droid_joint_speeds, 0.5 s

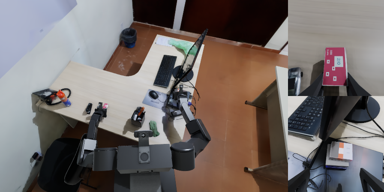R joints -34 33 31 -78 -41 -21 43, 608 -324 114, 80 -3 -60, -4 -100 0, 75. L joints 14 -31 -9 77 32 -13 -32, 526 336 30, 81 -20 -56, -24 -97 0, 31. Camera -189 3 1321, 54 -2 -84, -4 -100 -1

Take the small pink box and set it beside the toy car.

[-0.01, -0.02, 0.00, 0.03, 0.03, -0.06, -0.01, 0.22, 0.01, 0.00, 0.00, -0.05, -0.01, -0.03, 0.04, 0.74]
